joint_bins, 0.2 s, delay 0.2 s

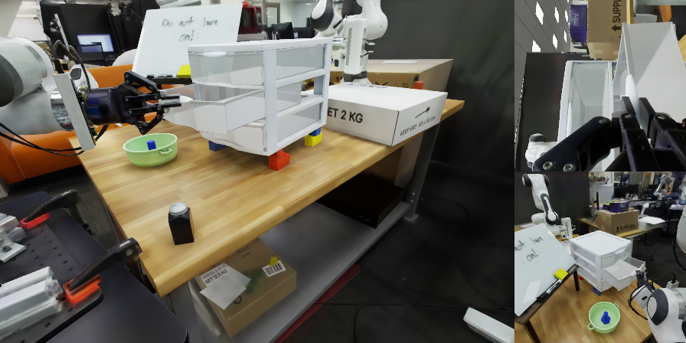R joints 52 22 -10 -155 -94 94 85, 423 9 206, 72 -69 1, 0 -1 -100, 9. Camera 89 -474 315, 69 55 -46, 60 -80 -5

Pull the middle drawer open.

129 127 130 126 130 127 129 1
